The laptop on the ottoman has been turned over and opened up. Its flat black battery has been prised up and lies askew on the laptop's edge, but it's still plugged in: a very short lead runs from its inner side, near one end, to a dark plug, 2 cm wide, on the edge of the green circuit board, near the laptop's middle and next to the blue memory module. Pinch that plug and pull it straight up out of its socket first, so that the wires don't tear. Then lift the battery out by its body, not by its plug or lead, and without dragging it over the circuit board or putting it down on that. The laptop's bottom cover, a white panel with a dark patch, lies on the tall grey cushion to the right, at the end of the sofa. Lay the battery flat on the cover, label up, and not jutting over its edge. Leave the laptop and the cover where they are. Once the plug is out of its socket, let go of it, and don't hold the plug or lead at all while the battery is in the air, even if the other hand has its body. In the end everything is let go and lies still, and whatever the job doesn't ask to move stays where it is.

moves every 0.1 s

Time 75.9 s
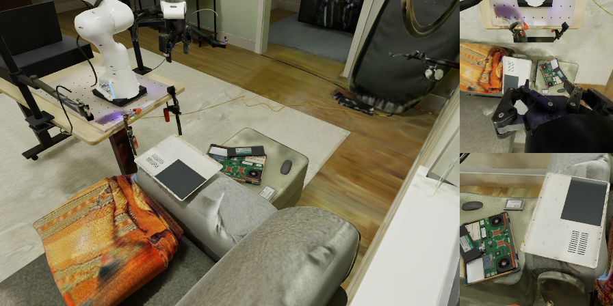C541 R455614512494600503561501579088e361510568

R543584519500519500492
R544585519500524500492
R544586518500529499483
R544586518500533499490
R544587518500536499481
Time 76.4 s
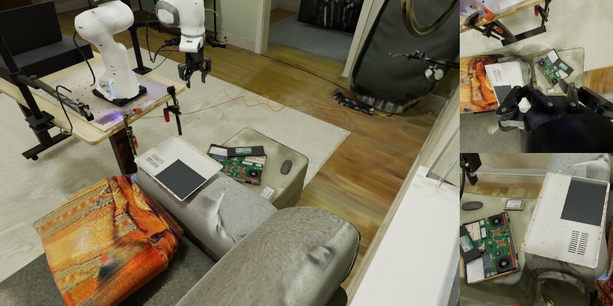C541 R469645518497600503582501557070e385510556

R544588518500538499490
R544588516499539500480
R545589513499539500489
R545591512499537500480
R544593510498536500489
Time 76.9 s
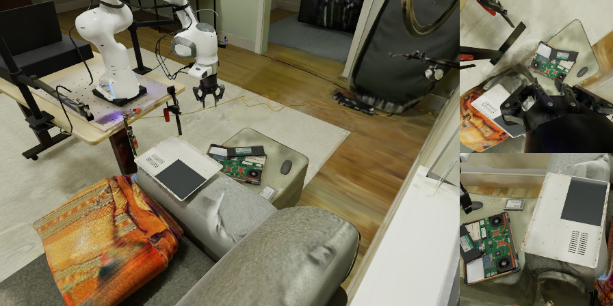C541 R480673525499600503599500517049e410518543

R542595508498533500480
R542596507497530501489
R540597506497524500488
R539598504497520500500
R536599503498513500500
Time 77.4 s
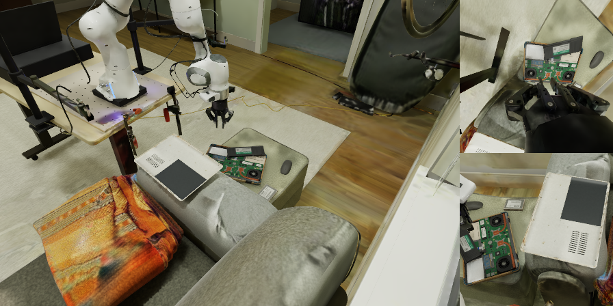C541 R492708531499600501598501481027e440545541

R534600502498508499500
R530596500499505499500
R527591499499504499500
R523580498499503499500
R521570498498502498500
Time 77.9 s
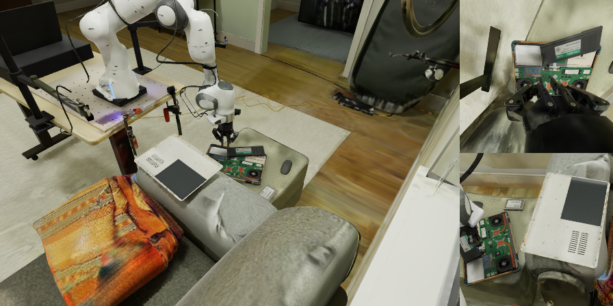C541 R497740533498600502597502477027e452574541

R519555498498502498500
R516544498498502498500
R514531497
R512521496
R511513496
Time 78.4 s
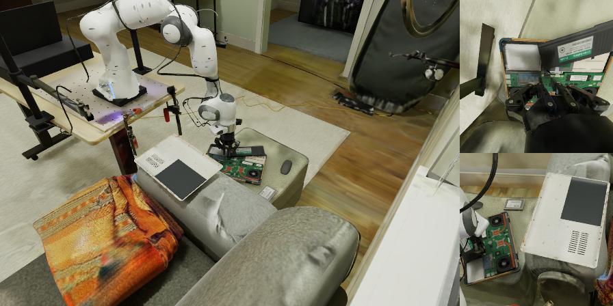C541 R499753533499600501597501476027e454588542

R509507497
R508504497
R507502497
R506502498
R505502498
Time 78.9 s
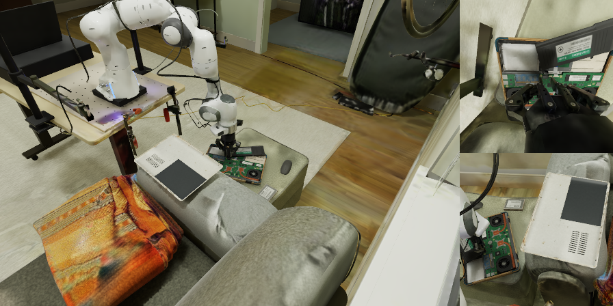C541 R501754533500600501597500476027e454590542

R504502499
R502502499
hold
hold
hold
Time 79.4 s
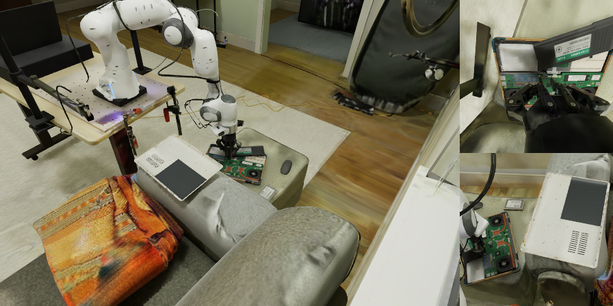C541 R502755532500600500597500475027e454591544

hold
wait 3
R500502501499500502500
R500505501498499505500
R500509500498499505500
R500511501499499504500
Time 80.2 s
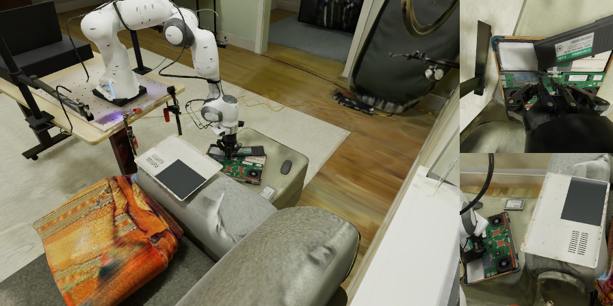C541 R502756532498600498597502475027e455592545

R499513501
R498511500
R498511499
R499510499
R499507499
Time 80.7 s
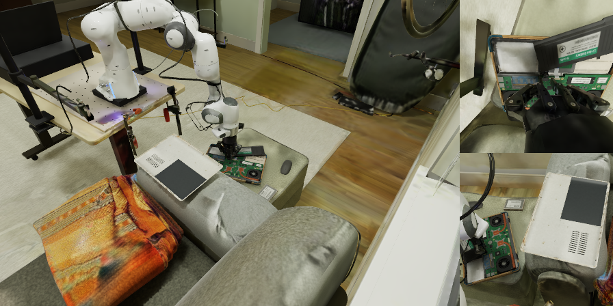C541 R502759532497600498597502476027e455595546

R499506499
R499505499
R499504500
R499503500
R499502500
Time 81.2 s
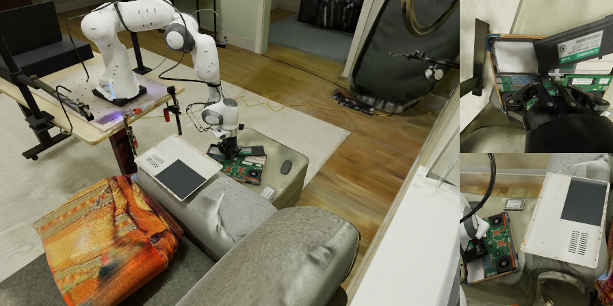C541 R502761532497600498597502476027e455596546

hold
hold
hold
hold
hold
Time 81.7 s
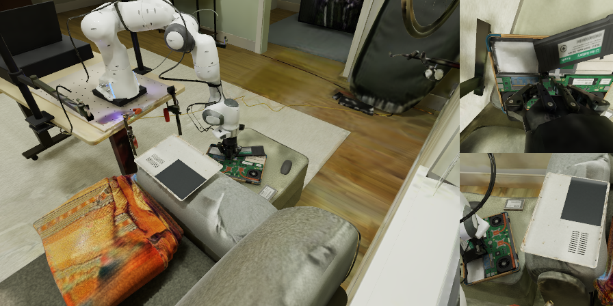C541 R502761532496600498597504475027e455596546

hold
hold
R499500500499500500474
R499500500499500500474
R499500500499500500475
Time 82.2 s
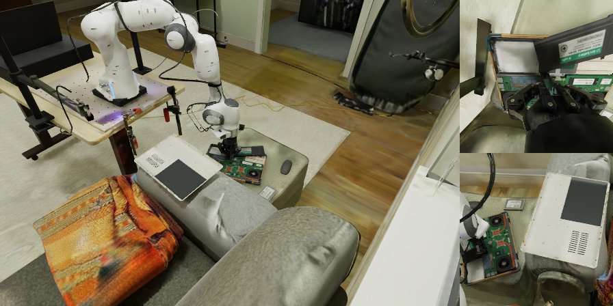C541 R501761532495600498597504476019e455596546

R500500500500500499482
R500500500500500499482
R500500500500500499482
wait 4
R500498500
R500495500
R500493500
R500490500
R500489501
R500487501
R501487501
R501487502
R501488502
R501490502
R501490502
R501490502
R501490502
R501490502
R501490502
R501490502
R501491502
R501491502
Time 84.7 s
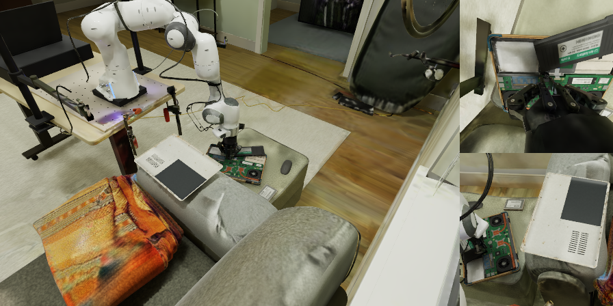C541 R502759532496600497597503476019e455595547

R500494502
R496501501
R494507499
R495509498
R497509498
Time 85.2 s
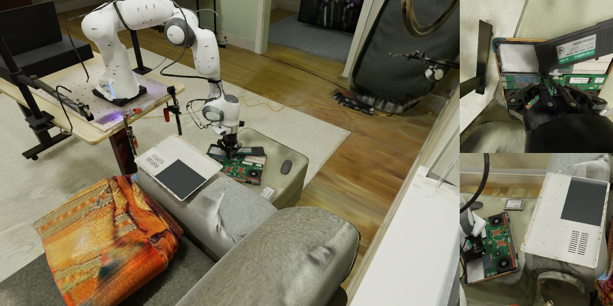C541 R502756533496600497597503476019e455592547

R500508497
R501507497
R503506497
R504504498
R505503498
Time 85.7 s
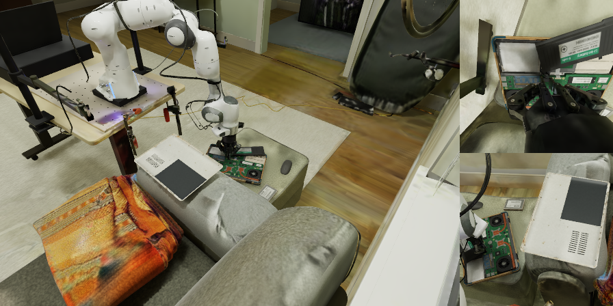C541 R501758533496600497597503475019e455593547

R504502499
R503501500
hold
hold
hold
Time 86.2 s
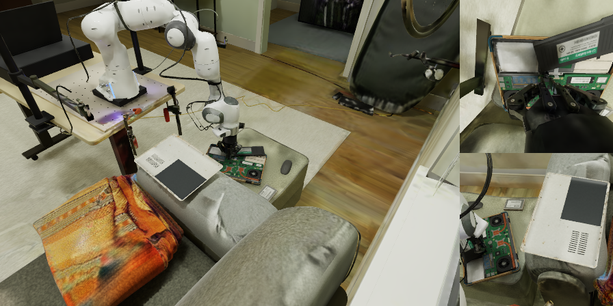C541 R502758532496600497597503475019e455594547

hold
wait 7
R499499500500500501514
R499499500500500501513
R499499500500500500513
R499499500500500500506
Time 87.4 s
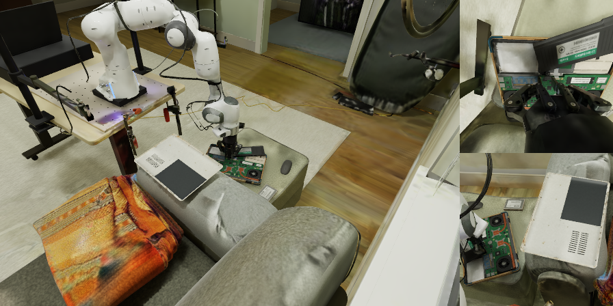C541 R502758533496600498597503475032e455594547

hold
hold
hold
hold
hold
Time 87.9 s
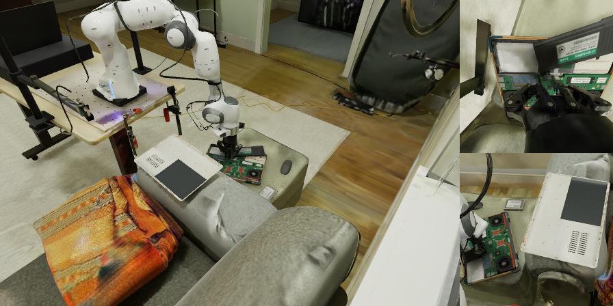C541 R502758533496600498597503475032e455594547

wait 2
R500494501
R500489501
R502482502501493500500
R503476503501487500500
R506473506502475499500
R508472507502466499500
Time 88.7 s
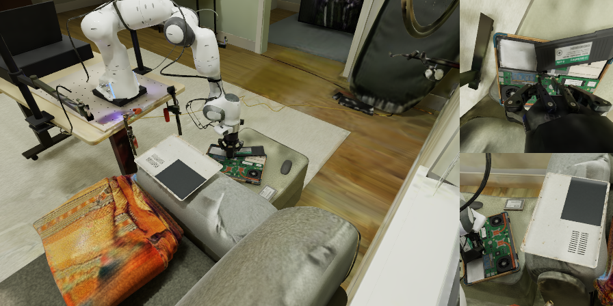C541 R504754533498600498600502491032e455590546

R510476509502456499515
R512479510503450498515
R514485512503443498523
R515489512503439498514
R516493512503437498520
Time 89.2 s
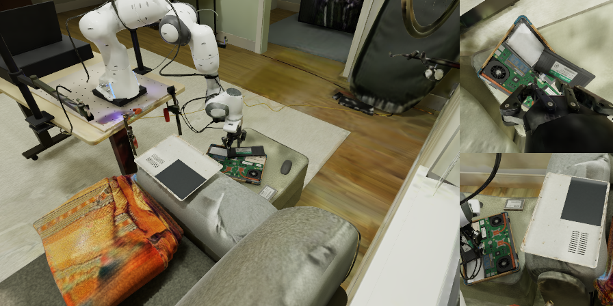C541 R509748538501600501587499549052e453586540

R520496511503437498516
R523499511503439498521
R525502510503442497516
R526507511502449497519
R526511512502454497510
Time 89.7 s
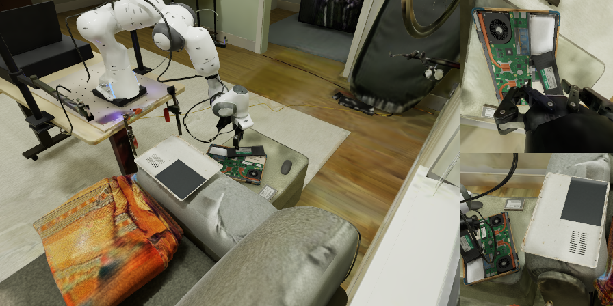C541 R515744542501600507528493596078e450586530

R524513512501466498510
R524514512501475498500
R521513510500485499500
R519513508500492499500
R514512506500496499500
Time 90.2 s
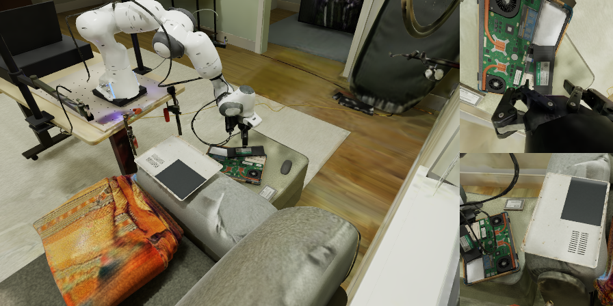C541 R523745547500600509496491599088e450592528

R511511504
R507511502
R505510501
R504509501
R504509501
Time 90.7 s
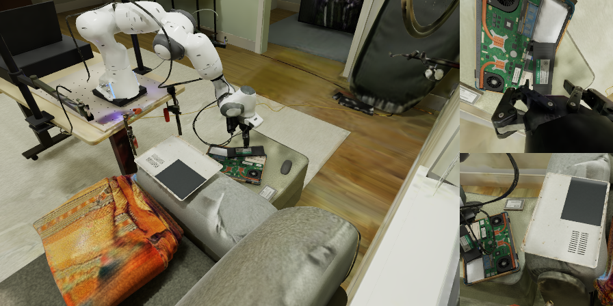C541 R524745547501600510494490599088e450594528

R504508502
R503508502
R503506501
R502504501
R502501500
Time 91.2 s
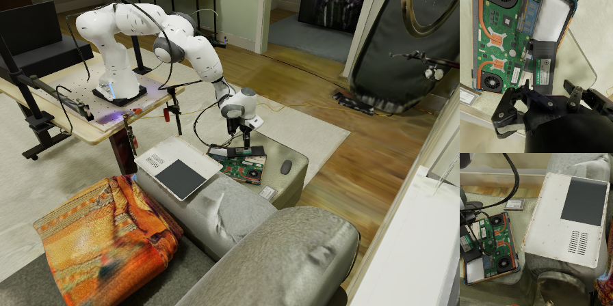C541 R525748547501600510494490599088e450596529

hold
R500498501
hold
R499499500
R498499499
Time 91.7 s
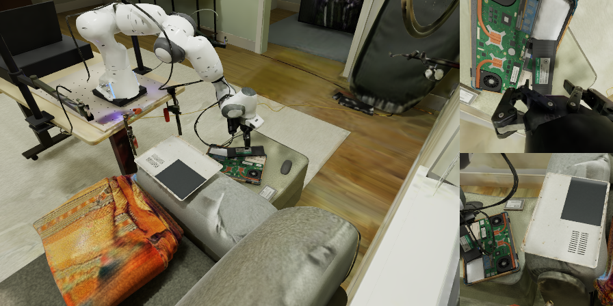C541 R525748548501600509494491599088e450596529

R498499498
R498499498
R498499498
R499498498
R499498499
R499498500
R499498500
R499498500
R499498500
R499498500
R499499501
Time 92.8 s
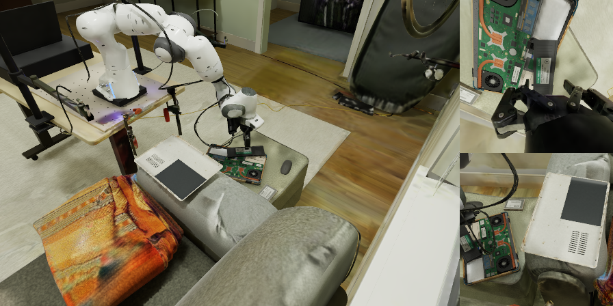C541 R525748547501600509494491599088e450596529

R498499501
R498500501
R498500501
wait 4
R501506501
R501513503
R502522504
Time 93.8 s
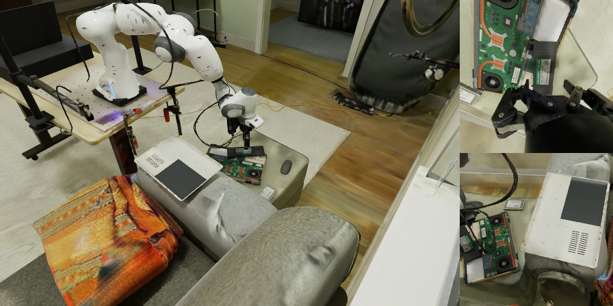C541 R524748547500600508494492599088e450597530

R503531506500500501500
R505539506
R508545506
R509543504
R509538503
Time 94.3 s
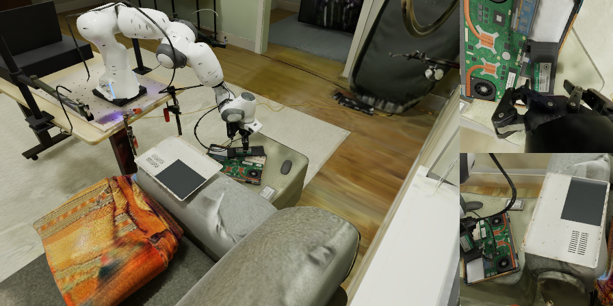C541 R523757550499600508494492600088e450604533

R509531501
R509525499
R509518498
R508514498
R507511499
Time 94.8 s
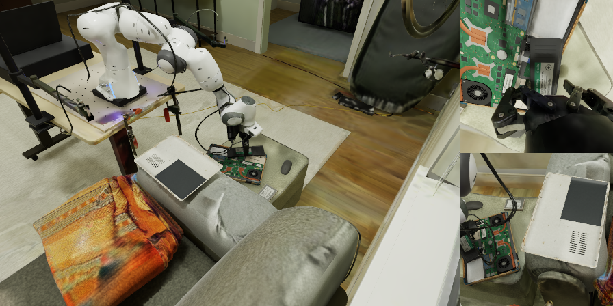C541 R524762550499600507494493600088e449611534

R506510500
R506509500
R507505499
R507501498
R506498498
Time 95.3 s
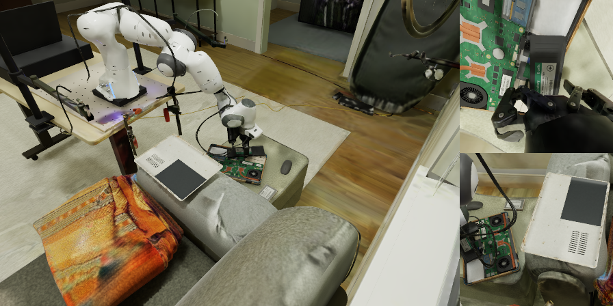C541 R524765550499600508494492599088e449614535

R504497498
R501497499
hold
R498499500
R498499500
R498499500
R498499500
R498499500
R498499500
R498499500
R498499501
R498499501
